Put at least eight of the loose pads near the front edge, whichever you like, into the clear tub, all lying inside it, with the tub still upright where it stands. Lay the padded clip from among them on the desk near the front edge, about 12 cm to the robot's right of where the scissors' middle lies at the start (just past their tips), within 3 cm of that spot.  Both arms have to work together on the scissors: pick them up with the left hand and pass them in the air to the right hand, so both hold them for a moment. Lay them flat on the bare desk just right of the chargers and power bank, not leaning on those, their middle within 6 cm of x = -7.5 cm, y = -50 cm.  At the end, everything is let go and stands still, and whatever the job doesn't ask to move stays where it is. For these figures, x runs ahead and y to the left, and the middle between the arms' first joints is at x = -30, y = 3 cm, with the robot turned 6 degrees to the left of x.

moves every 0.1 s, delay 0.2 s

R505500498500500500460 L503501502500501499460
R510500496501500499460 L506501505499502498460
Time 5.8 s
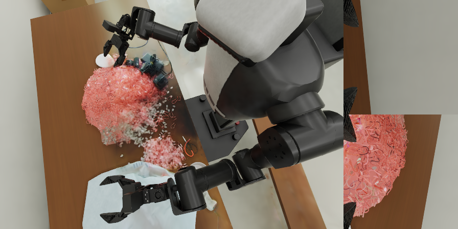C574 R408698380438558447435501576093e529656388 L433659211404524485484501599093e575659246

R526501491502500497460 L519504514497505495460e522496481
R539500486503500497460e540501508 L530508524496509493460e532493475
R547502482504499497470e548498512 L543512533494513489468
R551503482505498496480 L551515540494515487478
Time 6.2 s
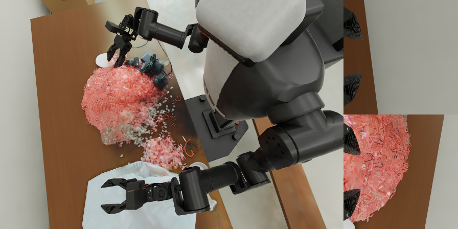C574 R415697378439560448436501577051e535657387 L438660216405528489490503599051e580658242

R551503480504499496491 L554512541493515487490
R550503481503500496500e546490507 L555514540493515486500
R550505481503500495500e545486512 L554513541493515487500
R552507482505499495500 L554514540493515487500
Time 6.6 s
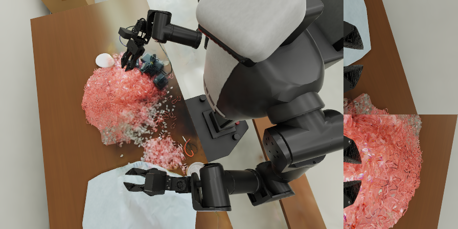C574 R437698370443566452436501577027e556655389 L462668234413548507515512598024e597651232

R550509481504499496500 L555520540493517486500
R550511481503499496500e541479506 L555524537493517486500
R548513482503500496500e539476511 L555532532493517485500
R547514483503499496500 L555536529493517484500
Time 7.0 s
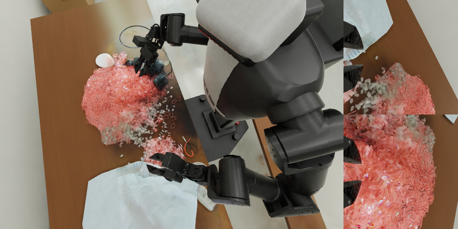C574 R456702363447572456436500577027e573648390 L484676249427565520539516591024e606643222

R546516482502499496500 L553542521493517484500
R544517483502500497500 L551545518493517485500
R544519483502500497500e526472511 L551552512493517485500
R543521484502499496500e521472518 L550554510493517484500e482479473
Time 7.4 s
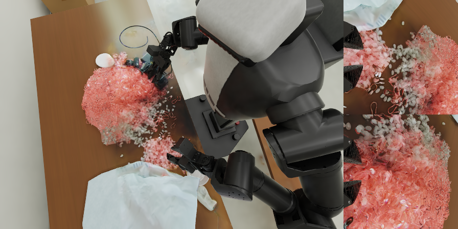C574 R474708357450576459436499577027e586639392 L504692259449581527562513577024e608632211

R544522484502498496500 L548555506493516484500e476487479
R543522483502499497500 L545553505493515486500
R542523486502500496500e512479511 L538543504495512488500
R538520487501500496500e505483517 L531533505496510490500
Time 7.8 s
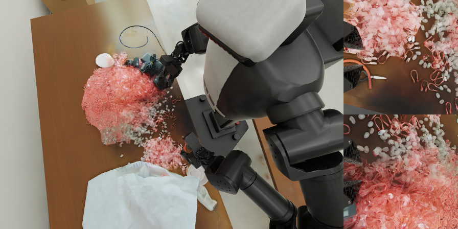C574 R490716351453579462435498576027e595630395 L523713262473592528580505560024e602627203

R525513491 L515518502497506495500
R514507494 L508509502499502498500
R504502498e496498511 L501503501
R502501500e495499511
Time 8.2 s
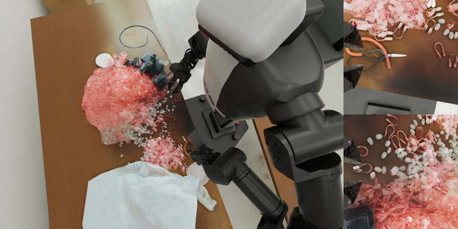C574 R500721348456581462435500576027e597625398 L531722264484595527585500552024e597628202

hold
hold
hold
hold
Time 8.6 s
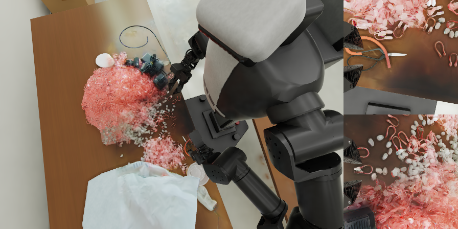C574 R501722347456581462435500576027e596625401 L531722264484595527586500552024e597628202

R499508497501498500500 L500508497
R498516495501495500500 L499516494
R497519495500495500500e478511520 L500520493
R497517496500495500500e477509521 L501521494
R498514498500497500500 L501517497
R499512499 L501513499
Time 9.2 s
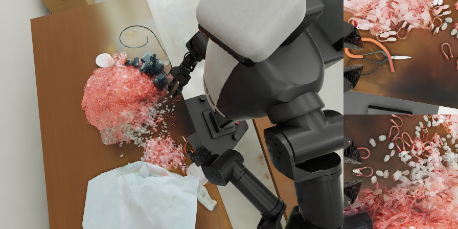C574 R500728346458582460430499572027e591628405 L531730262484595527586500552024e598629203

R500511500e490504507 L500508501
R499510500e489503510 L500506501
R499506500500499500473 L500503501500499500476
R500502499500499500473 L500501500501499500476
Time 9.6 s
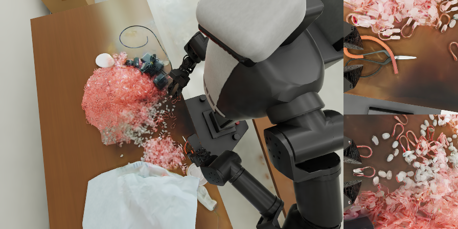C574 R500733346458582460430500572027e587629408 L531734261484595526585500552024e598630204

R500500499500500500482 L500500499500499500485
R499500499500500500488 L500499498499500500491
R499500500500500500488 L500500498500500500491
R499500500500500500488 L500500499500500500491
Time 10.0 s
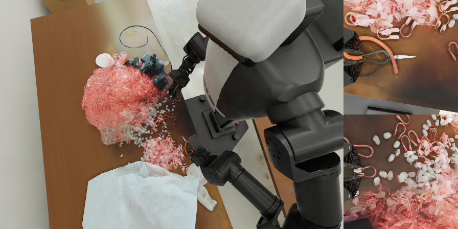C574 R500733345459582460430500571012e586630409 L531733262484595527585499552011e598630204

hold
hold
hold
hold
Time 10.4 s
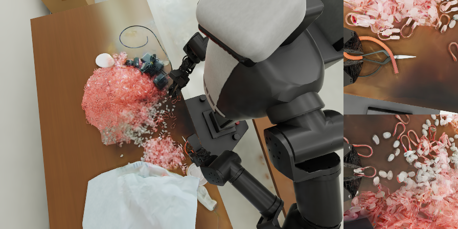C574 R500733345459582460430500571012e586630409 L531733262484595527585499553011e598630204

R500490498 L500494499
R501480497 L499489500
R502478489500493501490 L497486502
R504483485500487501490 L496485502
R506490478500480500490 L494483500
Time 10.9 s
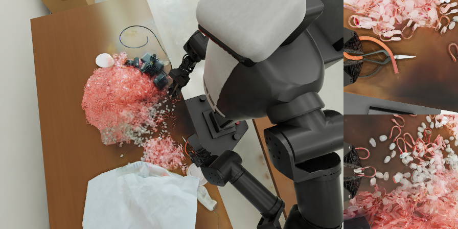C574 R500729344460582459429500570012e585629410 L531731261484595526585500553011e598629203

R506495474500476500490e461507526 L492482500
R505496473500475501490 L491482499
R506498474500475501490 L490482500
R507500474500475501490 L490483500
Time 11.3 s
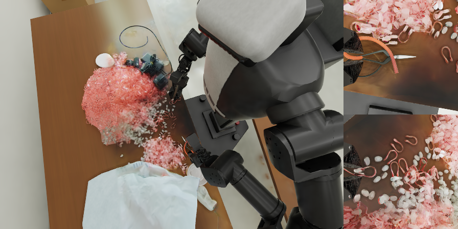C574 R504725334476582448410500543012e572630419 L529724261485595526585499553011e597628202

R507500474500474501490 L491484500
R509500472500475500490 L495491500
R509501471500477501490 L497496501
R514502463499477501490 L499499502
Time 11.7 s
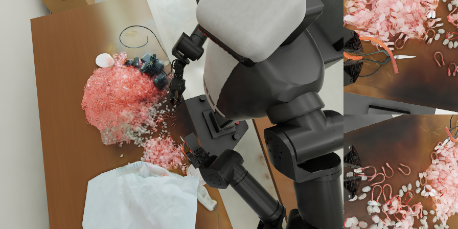C574 R508725323496582443400500507012e554635422 L526719260484595526585500553011e595627201

R519503457499476500490 L499499502
R519505457500476500490 L500499502
R517506461500478501490 L500499502
R510509474499487501490 L500499502
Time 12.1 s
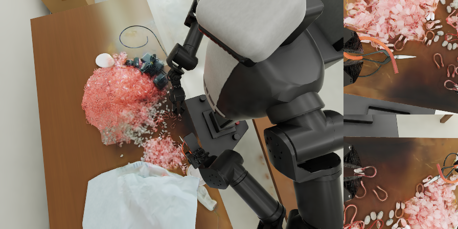C574 R514726310514582444403501477012e542642417 L526719260484595526585500553011e595627200

R505512485499495501490
R502516494
R502514495
R501509499500500500514
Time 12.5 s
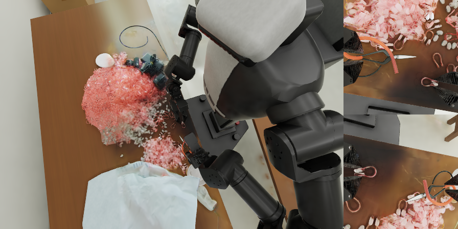C574 R519731300522582446408499462012e535647409 L526718260484595526585500553011e595627200

R500503500500500500514
R500500499500500500512
R500500499500500500505
hold
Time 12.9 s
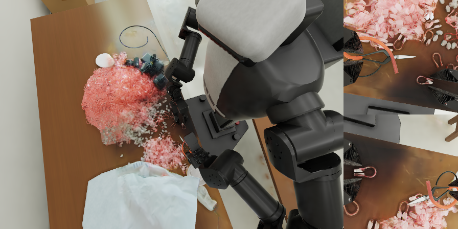C574 R519733300522582446408499462022e535648408 L526718260484595526585500553011e595627200

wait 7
R499493502
R498486504
R490472506499503500500 L496498504500502500491
R483462508498506499500 L491497509500505500491
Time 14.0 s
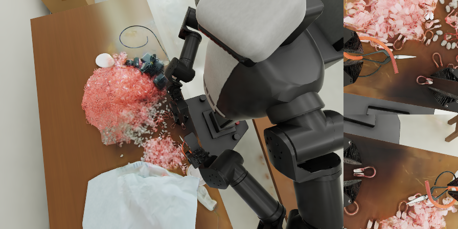C574 R518730301522582447408500462025e535647409 L526718260484595526585500553011e594628201

R473456508496510499500 L482494517500508500491
R466456509495513499500 L478492522500510500491
R468463508495512500500 L474491524500512501491
R473469507496510500500 L475492523500512501491
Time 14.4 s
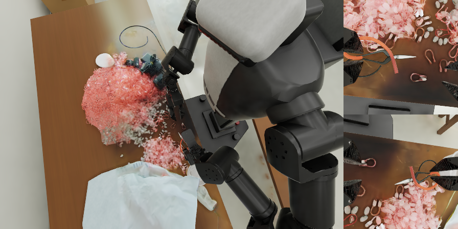C574 R510716304517579442404500472025e536644414 L522716265487595528589499545011e588630201

R484480505498507500500 L475492522500511500491
R490488503499504500500 L475492522499511500491
R497495501 L474492522499512501491
R499497500 L476492522499512501491
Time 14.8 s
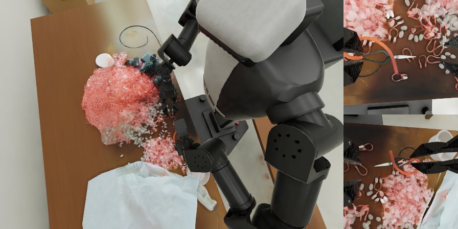C574 R501706306510577437401500484025e538642417 L512713275492595530596498530011e572633203

L482495514499507501491
L488497508500504501491
L495500502
L498500500
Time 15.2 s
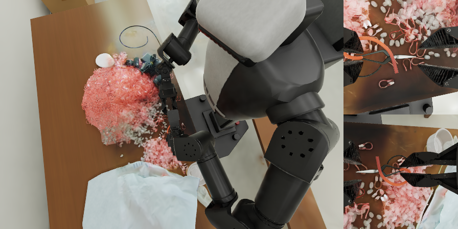C574 R500705306509577436401500485025e538642417 L504709283495595531599500517011e559634206

L500501499
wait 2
R500504497
R500508494
R500511491
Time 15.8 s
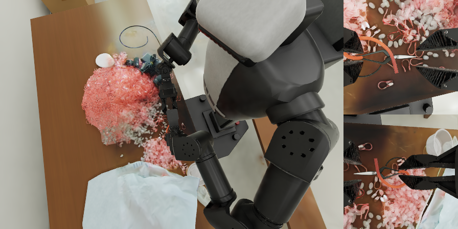C574 R501705306510576436401500485025e538642417 L504709283495595531599500516011e558634206

R499511490
R499510491
R499509492
R499506496500500501475
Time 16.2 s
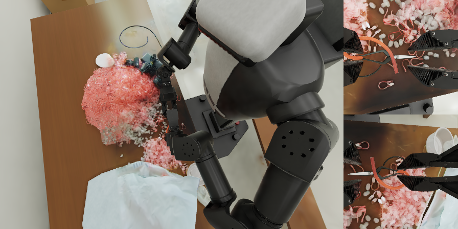C574 R501709302510576436401501485025e538645414 L504709283495595531599500516011e558634206

R499502499500500501475
R499501500500500501483
R499501500500500500492
R499501500500500500492
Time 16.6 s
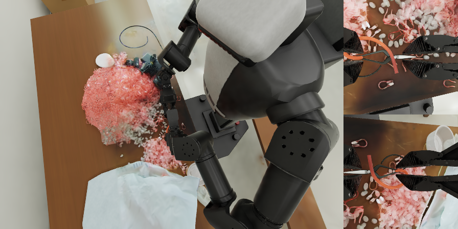C574 R501710301509576436401500485008e537646412 L504710283496595531599499516011e558634206

R499501501500500500492
hold
hold
hold
hold
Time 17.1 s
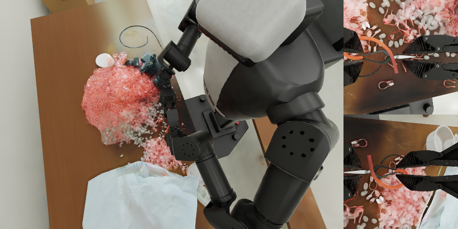C574 R501710301510576436401500485008e537646412 L504710283496595531599500516011e558634206

L500500500500500500514
L500500500500500500513
L500500500500500500510
hold
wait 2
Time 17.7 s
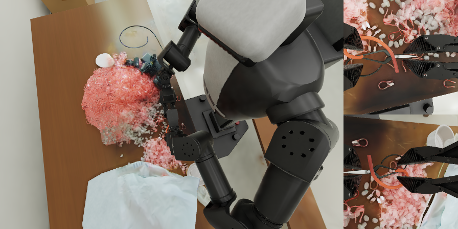C574 R501711301509576436401500485008e537646412 L504710283495595531599500516021e558633206

hold
L500492498
L501485496
R500500503500502500492 L500482497
R498499508500504500492 L499483498
R494496524500511500492 L498489504
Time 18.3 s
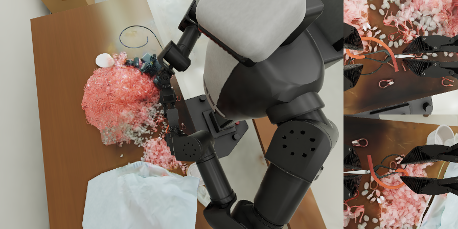C574 R501711301509576436401500486008e538645413 L504706282496595531599499516021e557632206

R489494538500517500492 L497495509
R488494551501521499492 L498498513
R486493557501524500492 L499500513
R486492559500525500492 L497507519
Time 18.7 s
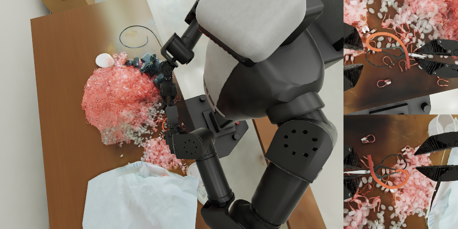C574 R496708315495576436400500508008e551638419 L503702285495595531599500516021e554633207

R487493559500526499492 L495512526502501500500
R487494560501526499492 L495516531503501500500
R488494558501525500492 L496519531503500499500
R489496558501526500492e550483474 L496519534
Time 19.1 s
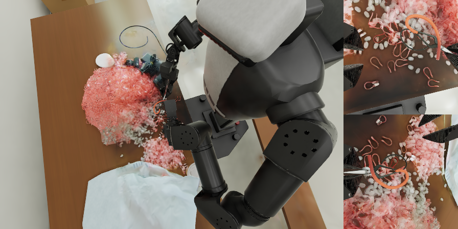C574 R490706335475576440408500539008e570629421 L501705293495594533599500515021e550636213

R490497557500526500492e543487471 L496519533502500500500
R490497555500526500492 L496518533503501500500e499516526
R491499555501525500492 L497520532503501499500
R492500552500525500492 L496520532503500500500
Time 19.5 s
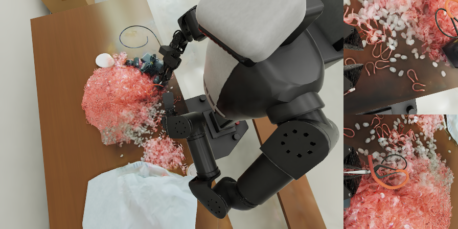C574 R486704358455576453428500570008e589623412 L498712306495593536599500515021e547643223

R493501551500526500492e515495482 L495519530503500500500
R495503551501526500492e510496486 L496519527
R498504550501524499492 L496518523
R498505548500525499492 L497517522501500500500
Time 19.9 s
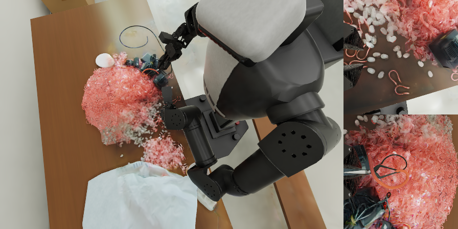C574 R482704379441576473459500591008e598621401 L496720319495592540599500514021e547648233

R496505548500526501492 L498518522
R497505547500525501492e499500503 L498517518501500500500
R499507547500524500492e496502505 L499513515
R499507547501524500492 L500508506
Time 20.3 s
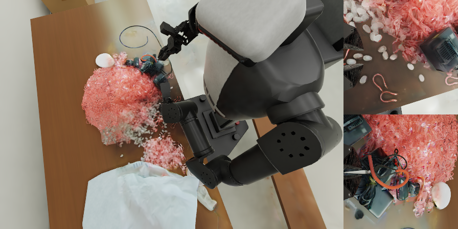C574 R480706401435576499500500600008e599624395 L494727329494591542599500513021e546651241

R498506547500525500492 L500503502
R498509542500525500492e489514501
R498513540500525500492e486517501
R497526531499521500492
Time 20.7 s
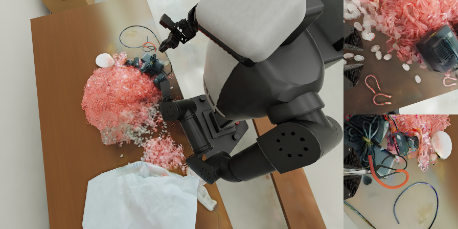C574 R480709418439576520531500595008e597627395 L493729331494591542599500514021e546651244

R495536527500518501492
R496532516500512500492e483517500
R498524506499507500492e488508507
R499511503499503500492
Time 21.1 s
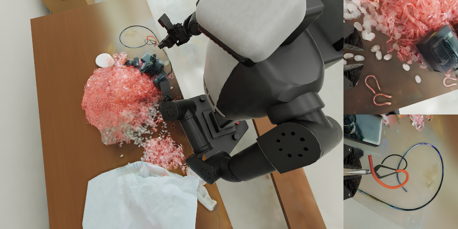C574 R479719431447576538557499582008e591635393 L493729331494591542599500514021e546651244

R501506499
hold
hold
hold
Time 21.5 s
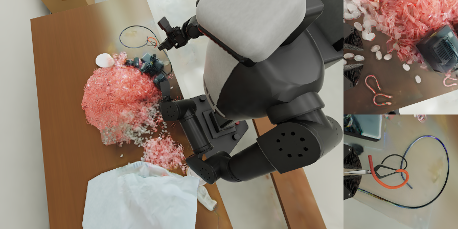C574 R479723432449576539561500579008e589636395 L493729331494591542599500514021e545651244

hold
Le488493494
Le477485488
L496500495e472480486
L497500495e471477487
L495500494e469474488
L491501490498500502500e466470489
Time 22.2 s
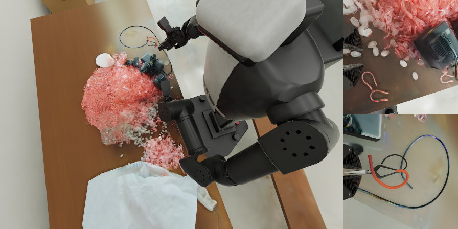C574 R479723433449576539561500579008e589636395 L496729334497590544599497513021e538646241

L489501490497499503500e468470491
L491501491497498503500
L496500496
Le486486497
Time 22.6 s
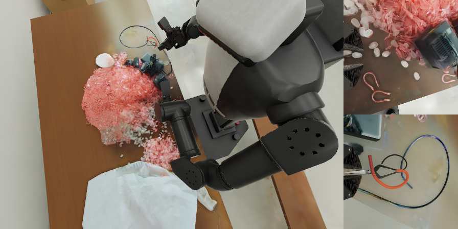C574 R479723433449576539561500579008e588636395 L494729332496591542599499513021e531640238

Le488487497
hold
L502500500
hold
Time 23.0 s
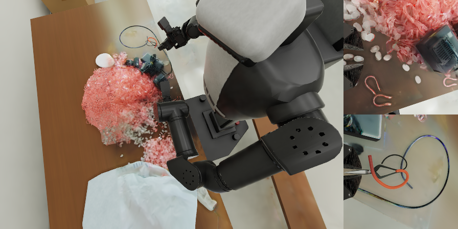C574 R479723433449576539561500579008e588636395 L493729331494591541599500513021e528637238

hold
hold
hold
hold
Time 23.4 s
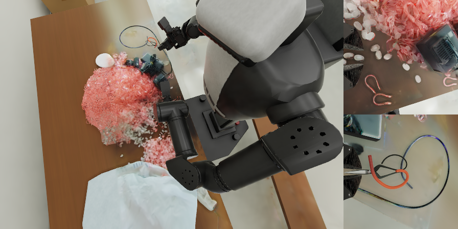C574 R479723433449576539561500579008e588636395 L493729331495591542599500514021e527636238

hold
R501506498 L501506499
R502513495 L501511498
R502517493 L502512497
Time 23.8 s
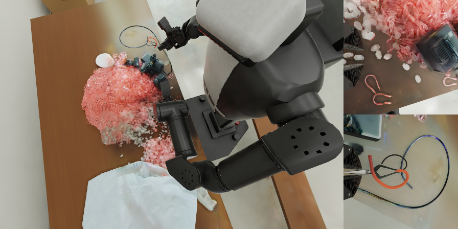C574 R479724433449576539561500579008e588637395 L493729331494591542599500514021e527636238

R502518492e496497514 L502509498
R501513495e496493520 L501507499
R504512497 L501506500
R503510499 L502503500
